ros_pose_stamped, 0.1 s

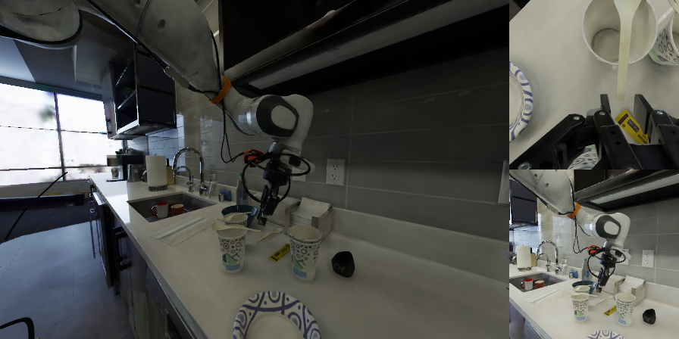R 537 -70 150, -20 23 -95, 71 70 2, 30. Camera 186 -359 340, 74 67 -10, 67 -74 0
pose: {position: {x: 0.5369, y: -0.0703, z: 0.1503}, orientation: {x: -0.381, y: -0.911, z: -0.068, w: 0.140}}
gripper: {position: 0.0300}

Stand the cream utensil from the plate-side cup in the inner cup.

pose: {position: {x: 0.5403, y: -0.0694, z: 0.1480}, orientation: {x: -0.406, y: -0.897, z: -0.072, w: 0.158}}
gripper: {position: 0.0299}
